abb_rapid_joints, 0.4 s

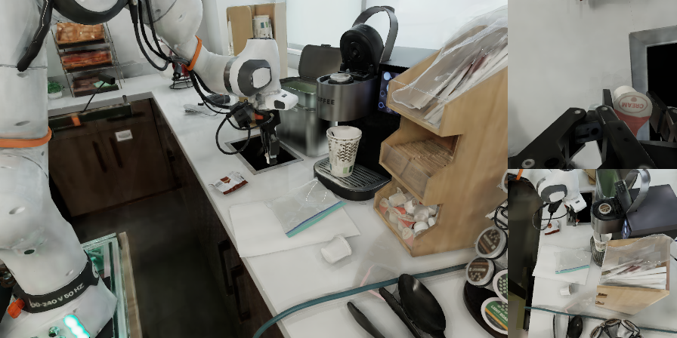R joints 7 19 13 -115 -8 135 37, 570 199 52, 2 -1 -100, 21 98 -1, 34. Camera 206 -541 486, 33 80 -49, 90 -42 -9
MoveAbsJ [6.7,19.2,13.3,-115.4,-7.8,135.0,36.5], vmax, fine, tool0;
g_MoveTo 33.8;

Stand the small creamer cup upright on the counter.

MoveAbsJ [6.4,18.1,13.5,-115.7,-5.6,133.3,34.9], vmax, fine, tool0;
